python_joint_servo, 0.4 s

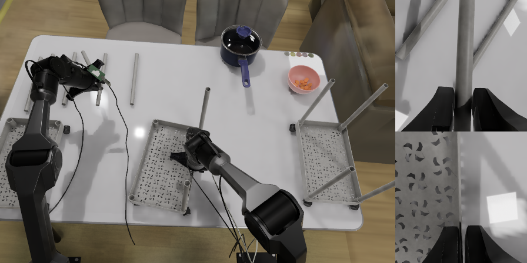R joints 36 116 -87 -7 55 54, 341 -45 59, 12 -1 -99, -14 -99 0, 2. L joints 6 142 -135 -23 66 -35, 577 293 138, 48 -29 -83, 55 -64 54, 13. Camera -3 -2 919, 48 -4 -88, 5 -100 8
right.servo_j([0.633, 2.026, -1.525, -0.122, 0.961, 0.937])
right.gripper.move(0.002)
left.servo_j([0.112, 2.477, -2.352, -0.393, 1.152, -0.612])
left.gripper.move(0.013)

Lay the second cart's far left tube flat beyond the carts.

right.servo_j([0.632, 2.035, -1.523, -0.121, 0.979, 0.936])
right.gripper.move(0.000)
left.servo_j([0.143, 2.593, -2.459, -0.191, 1.074, -0.310])
left.gripper.move(0.000)
